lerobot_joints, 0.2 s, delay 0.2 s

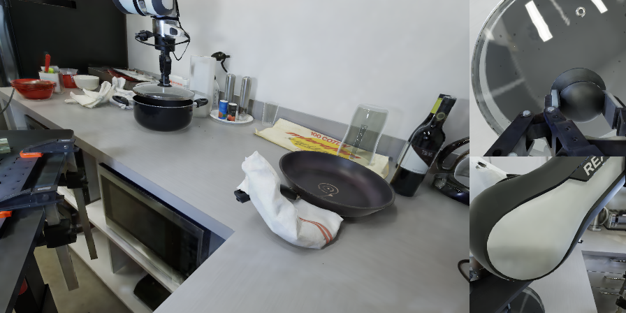R joints 36 38 10 -95 -10 132 52, 488 481 182, 0 -1 -100, 1 100 -1, 47. Camera 309 -514 352, 44 79 -43, 90 -42 13
{"j1.pos": 36.1, "j2.pos": 38.0, "j3.pos": 9.8, "j4.pos": -94.8, "j5.pos": -10.0, "j6.pos": 131.8, "j7.pos": 51.7, "grip.pos": 53}

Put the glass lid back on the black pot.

{"j1.pos": 36.2, "j2.pos": 39.3, "j3.pos": 9.7, "j4.pos": -95.7, "j5.pos": -10.2, "j6.pos": 133.9, "j7.pos": 51.8, "grip.pos": 8}
